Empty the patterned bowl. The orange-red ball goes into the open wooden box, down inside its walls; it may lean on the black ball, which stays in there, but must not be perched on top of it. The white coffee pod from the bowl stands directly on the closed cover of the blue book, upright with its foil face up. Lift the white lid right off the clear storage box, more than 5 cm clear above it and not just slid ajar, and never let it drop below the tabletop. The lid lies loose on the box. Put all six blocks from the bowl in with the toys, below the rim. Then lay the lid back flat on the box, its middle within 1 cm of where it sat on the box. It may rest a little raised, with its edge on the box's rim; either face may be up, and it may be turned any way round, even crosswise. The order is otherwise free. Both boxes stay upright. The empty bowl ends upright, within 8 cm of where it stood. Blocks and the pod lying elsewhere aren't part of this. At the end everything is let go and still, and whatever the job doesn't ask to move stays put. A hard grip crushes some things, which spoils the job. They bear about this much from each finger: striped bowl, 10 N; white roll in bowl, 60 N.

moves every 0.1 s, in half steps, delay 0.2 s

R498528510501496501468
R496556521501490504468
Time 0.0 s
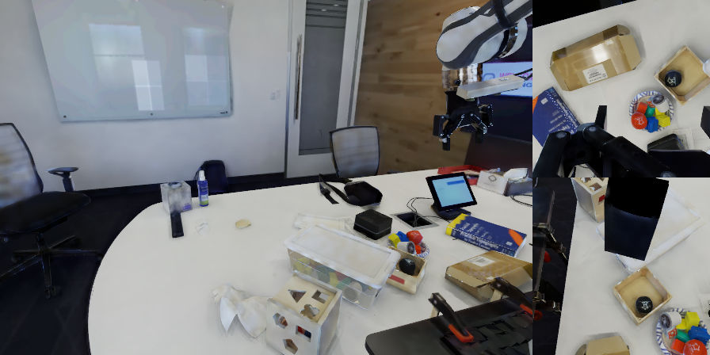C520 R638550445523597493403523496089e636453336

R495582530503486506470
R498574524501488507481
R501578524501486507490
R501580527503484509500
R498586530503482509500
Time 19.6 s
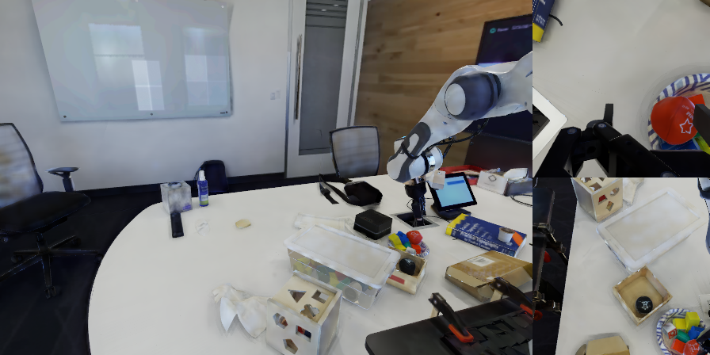C520 R656638501532594489446509416077e626507412

R473500470498516510500
R476500470498514510500
R480502472497514508500
R483502472497512508500
R483502472499512507500
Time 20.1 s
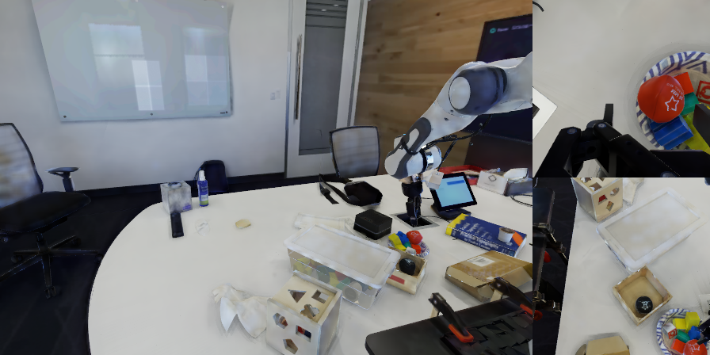C520 R650638501526596489441506419077e627505411

R486502472499512507500
R492500472497510506500
R499500473499510504500
R502502473497508503500
R504502473497508503500
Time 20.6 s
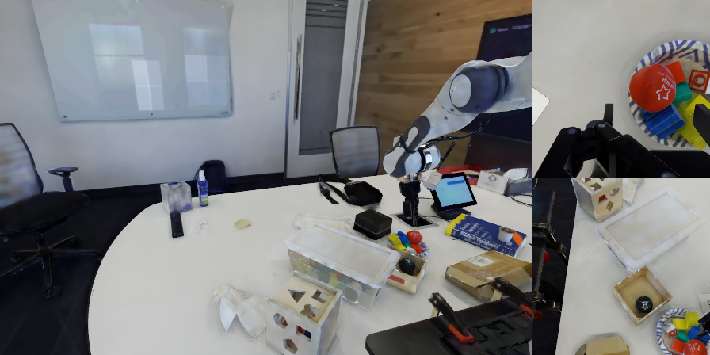C520 R647637501523597489439505421077e627505411

R503504475497508503500
R503502477499506501500
R503500486
R504498493
R503498500
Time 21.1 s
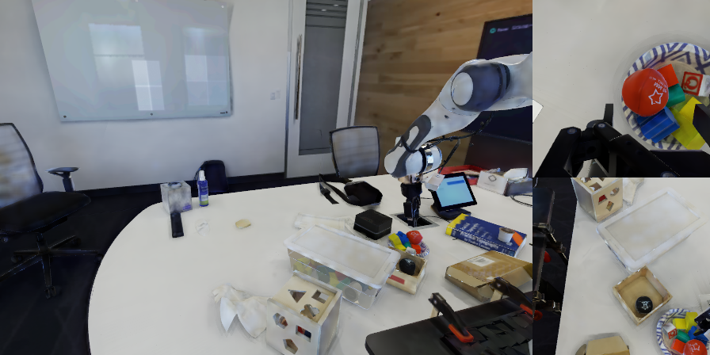C520 R647638497521597486437503423077e628504410

R503498503
R503500503
R503502503
hold
hold
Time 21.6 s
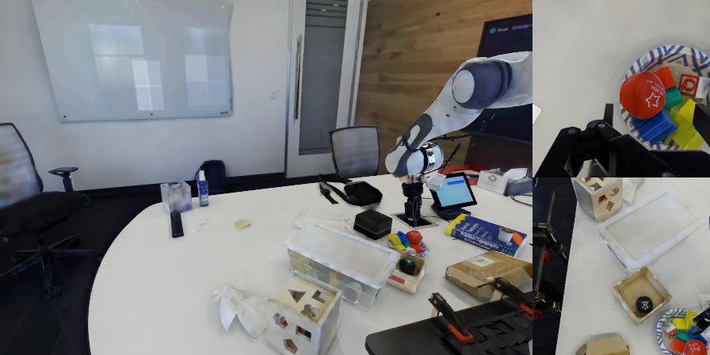C520 R648637497521597487436504423077e628503410

hold
hold
hold
hold
hold
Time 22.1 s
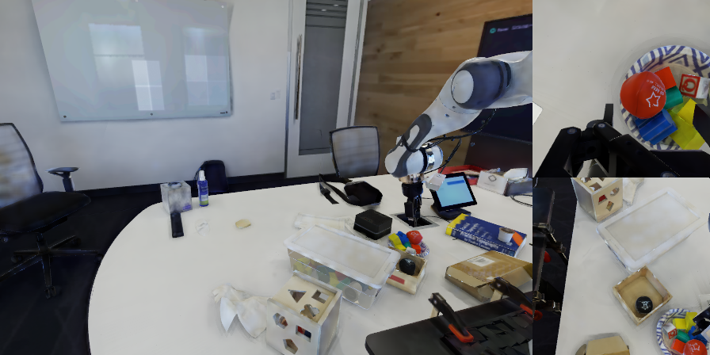C520 R648638497522597488437504423077e627503410

R500520500508492503500
R500538497514484506500
R503550492517480506500
R504554487515478507500
R507550490510482504500
R509548494504486504500
R506532500500490503500
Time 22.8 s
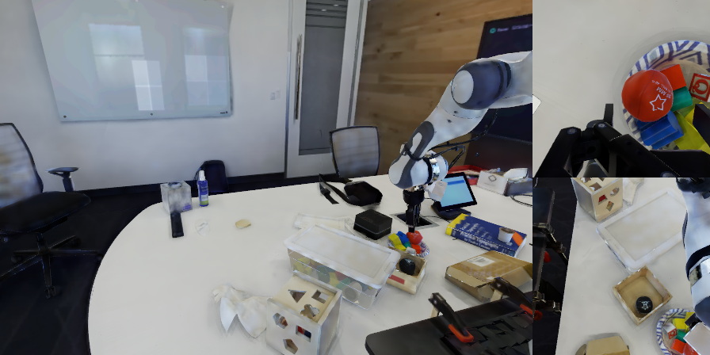C520 R648645496520598499441511420077e627503410

R501520504500490503500
R497510508500492503500
R496506510500492503500
R497506508500492503500
R497506508500492503500
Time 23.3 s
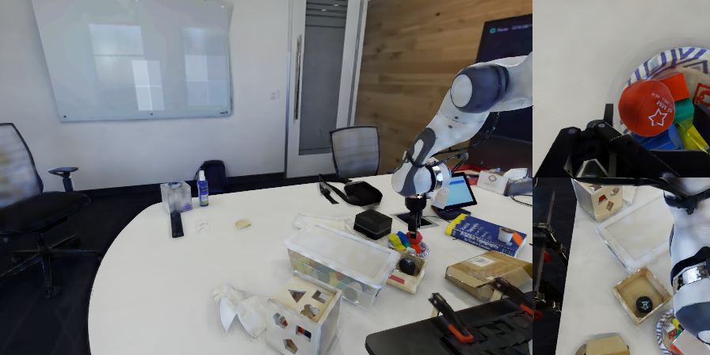C520 R649649495520598500442511419077e628505411

R501522507500494503500
R507538507
R510546507
R508548509
R506536511
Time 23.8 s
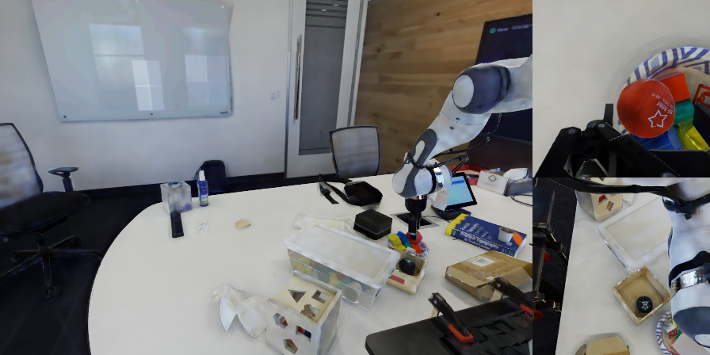C520 R649652495518598500444510418077e630506412

R501522513
R501510513500498500460
R500502511500498500460
R500500508500498500460
R500502506499500499460
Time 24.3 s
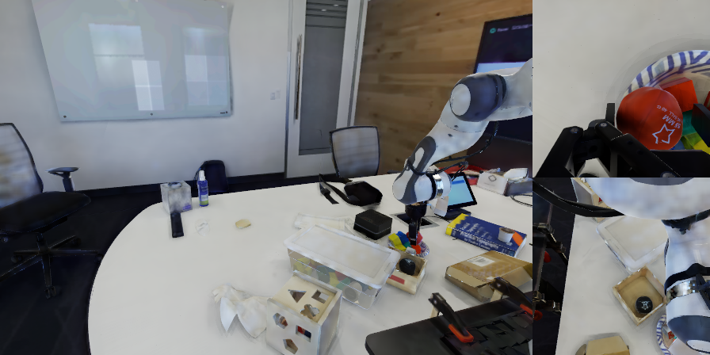C520 R650656495518598500445511417065e630510413

R500504500499500499460
R499504499499500499460
R500504497499500499460
R500502497499500499460
R500484497
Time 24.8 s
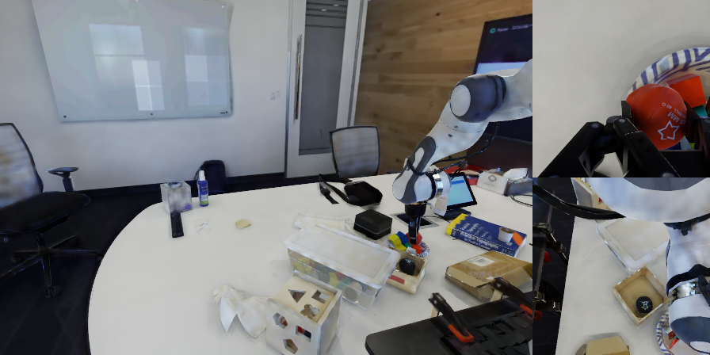C520 R650656496518598501445511417050e630510413

R499466496
R496440493
R493416487
R487388476
R482372462
R486396455
R492426455
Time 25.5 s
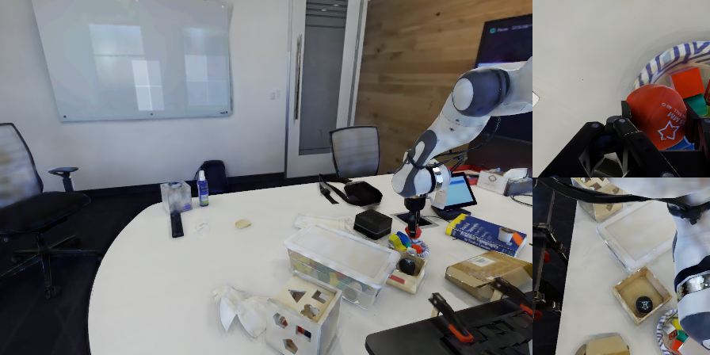C520 R649646499518598502446512417050e630505411

R499456456
R505476462
R505482468
R504482473
R504480479
